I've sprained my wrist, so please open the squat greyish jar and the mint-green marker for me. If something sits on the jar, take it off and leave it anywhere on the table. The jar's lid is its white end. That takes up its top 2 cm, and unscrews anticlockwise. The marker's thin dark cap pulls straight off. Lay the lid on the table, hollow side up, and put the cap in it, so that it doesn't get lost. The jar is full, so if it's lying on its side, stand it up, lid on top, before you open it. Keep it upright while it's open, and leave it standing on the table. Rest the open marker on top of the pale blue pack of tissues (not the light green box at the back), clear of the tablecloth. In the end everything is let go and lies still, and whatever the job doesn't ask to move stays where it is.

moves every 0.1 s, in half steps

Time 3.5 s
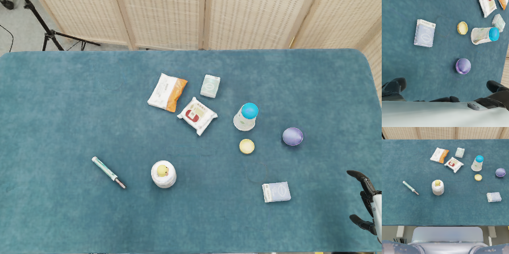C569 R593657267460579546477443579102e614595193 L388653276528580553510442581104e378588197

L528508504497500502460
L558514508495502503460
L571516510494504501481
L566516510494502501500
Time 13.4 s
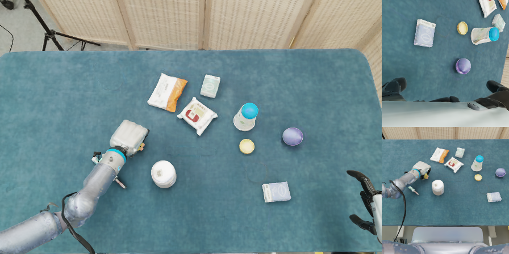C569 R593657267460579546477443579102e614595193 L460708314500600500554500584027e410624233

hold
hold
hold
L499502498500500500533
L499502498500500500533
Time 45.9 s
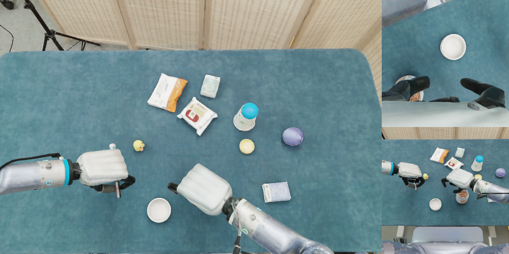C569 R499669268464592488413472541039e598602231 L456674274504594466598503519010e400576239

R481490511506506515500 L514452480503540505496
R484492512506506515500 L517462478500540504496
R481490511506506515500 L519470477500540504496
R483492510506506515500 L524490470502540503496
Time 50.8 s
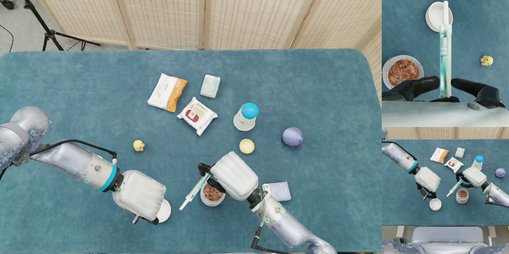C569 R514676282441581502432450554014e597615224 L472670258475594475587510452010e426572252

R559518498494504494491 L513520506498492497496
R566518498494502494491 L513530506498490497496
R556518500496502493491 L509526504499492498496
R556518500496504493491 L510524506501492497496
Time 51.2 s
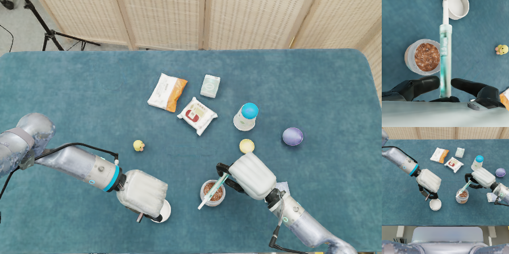C569 R525679282444583500431454556014e600612223 L473675260478594473590509457010e425576252

R561520497493504495491 L514530508501488497496
R553518499494504494491 L508524507499490498496
R550516499494502494491 L510522506499492498496
R559516498493504495491 L513528506498490497496
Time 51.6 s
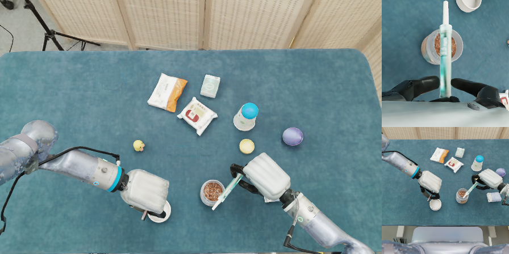C569 R535682282446584497431458560014e602609222 L475680261481594471593508463010e424580253

R547514501496504493491 L509520504499492498496
R543514498497502495491 L507520505499492498496
R554518497493502495491 L511524507499490498496
R567522500492506491491 L510532506498488497496
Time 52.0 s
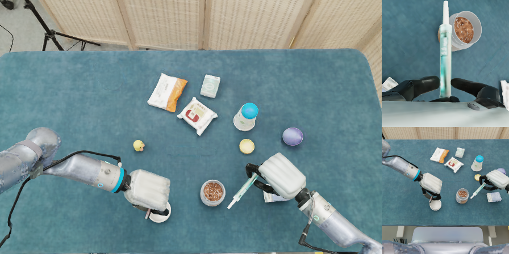C569 R546685282450586495431463563014e603607221 L476685262483594469595507470010e424585253

R563518498492506491491 L511528507500486496496
R558518496492504493491 L510528506499486498496
R559518498492504491491 L512526505499486498496
R555518498492504491491 L511524503498488497496
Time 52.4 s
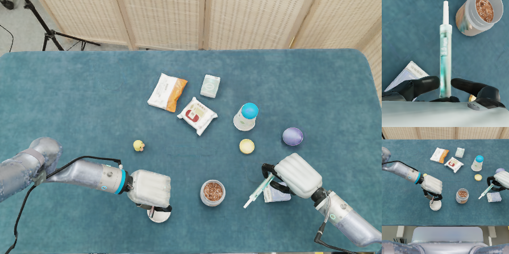C569 R557688282454588493432470567014e604605220 L477691264487594467598506479010e422590252

R552516498492504493491 L509524504498486497496
R547516498491504492491 L510522506498486497496
R543514498492504491491 L509520504498486497496
R540514497493506492491 L507520500499488498496
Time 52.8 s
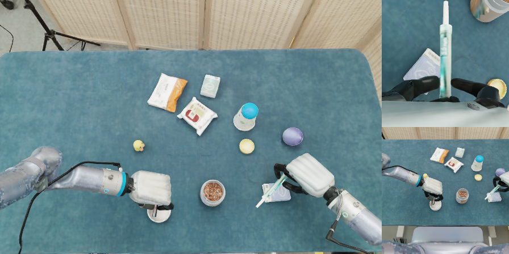C569 R566690282458590489432477570014e605603220 L478696265492593465599504488010e420594251

R540514497492506493491 L505518501499486498496
R534516499491506492491 L506516499498486497496
R530520499492504491491 L504516500498486497496
R513522499492504493491 L503514498498488497496
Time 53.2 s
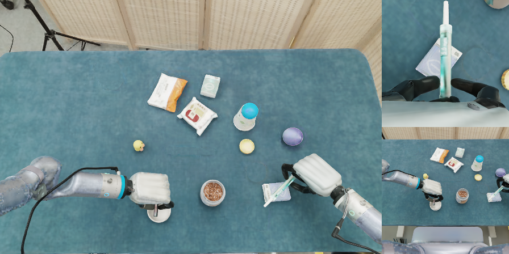C569 R572693282463592485434485573014e605601221 L478699265496593464600503497010e417597250

R508524498492504493491 L505510497498488497496
R501516497494502497491 L506506499499492498496
R502514499495504496491 L506504499499492498496
R500516500494504494491 L506504499499490498496
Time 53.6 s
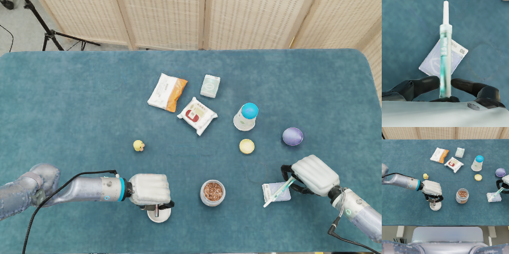C569 R573697282466592482435490575014e605601221 L478701264499593464600503503010e415598249

R499514498494504497491 L503504498499492498496
R501510502495504496491 L504504502499490498496
R502512499493504492491 L504504502498488497496
R500510500492506493491 L503504501498486497496
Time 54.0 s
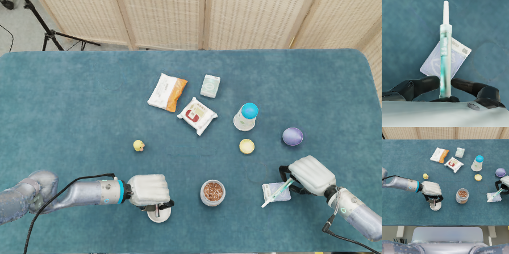C569 R573699282469593479436496577014e605600222 L478702265502593463599502511010e413599247

R501508502492506493491 L503504501499486498496
R501506502495504496491 L504502500499492498496
hold
L504498500
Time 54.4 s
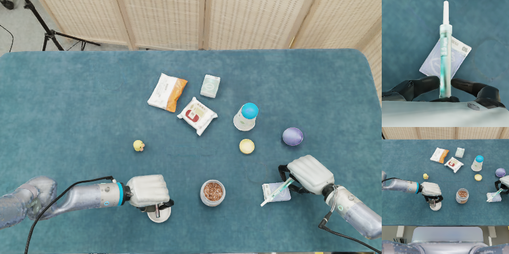C569 R573700282471593477438500578014e604598223 L478703264505593463599501515010e411601246

L504498500
L504498500
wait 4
R500510500 L503508501
R500518500 L503518501
R501518497 L500518500
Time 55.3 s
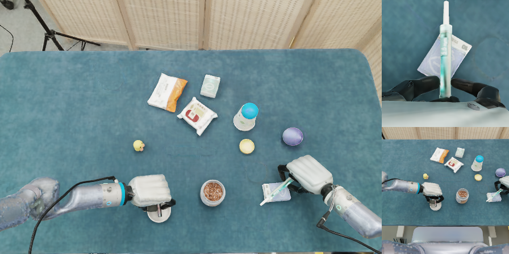C569 R573702283471593477438500579014e604600223 L479705265505593463599500515010e412602246

R500514496 L499514498
R500508496498500501524 L497508499500500500516
R499504498498500501524 L497504499498500501516
R500502500500498500514 L497502499498500501511
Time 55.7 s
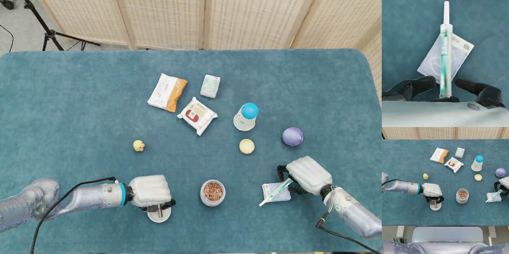C569 R573703282470593477439500579025e604601223 L479706265506593462599500516013e412604246

R499502498500498500505
hold
hold
hold
R502472499 L499480498
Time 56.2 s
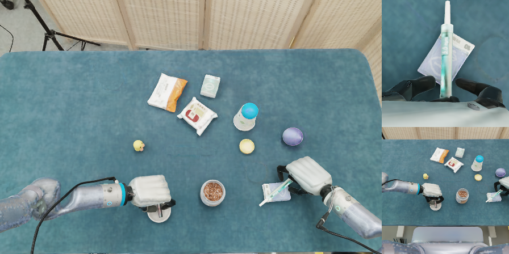C569 R573703282470592476438500578026e604600223 L479706264505592462599501516014e412603246

R504446500 L499460498
R531434505 L500444504
R550436506 L501438506
R573440502501500497540 L500432504502500499540
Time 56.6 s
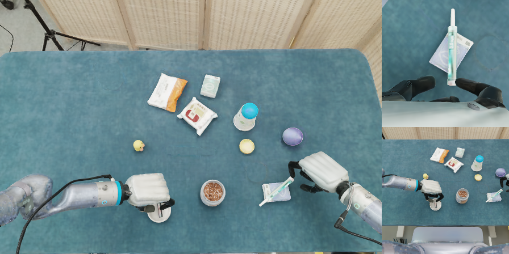C569 R579690282469592476438500579034e606590223 L479695264505592462599501515023e410593246

R583442500501500497540 L500428504502500499540
R558466501502498496523 L500454504502500499534
R521488500501498497506 L500484504500498500518
R498502497 L500500500500498500510
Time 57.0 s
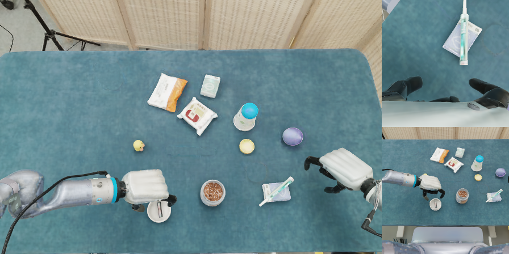C569 R588684282470593477438500578062e607586222 L479687264505593463599500515061e408586246

L501500502500500500505
hold
hold
hold
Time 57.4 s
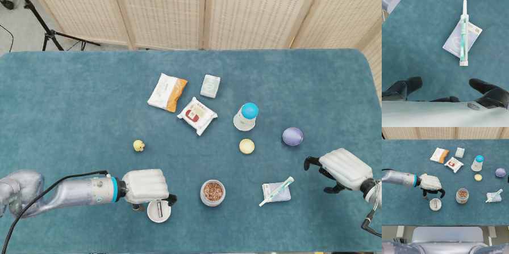C569 R588684282470593476438500578062e607586222 L479687265506593463599500515062e408586246

hold
hold
hold
hold
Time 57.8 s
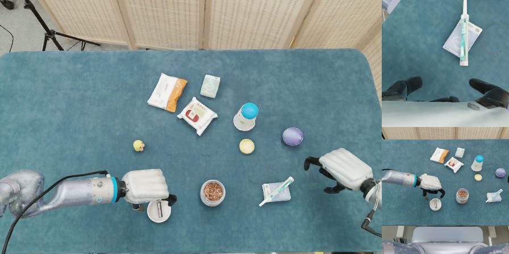C569 R588685282470593476438500578062e607586222 L479687265506593463599500515062e408586246

hold
hold
hold
hold
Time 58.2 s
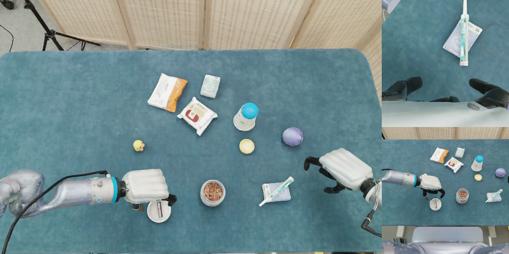C569 R588685282470593476438500578062e607586222 L479687265505593463599500515062e408586246

hold
hold
hold
hold
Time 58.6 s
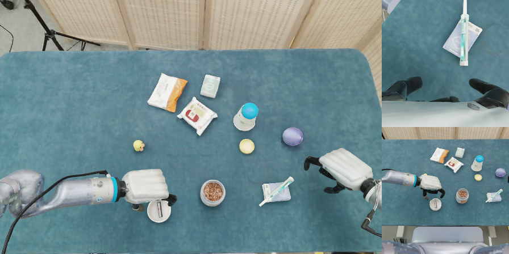C569 R588685282470593476438500578062e607586222 L479687265505593463599500515062e408586246

done
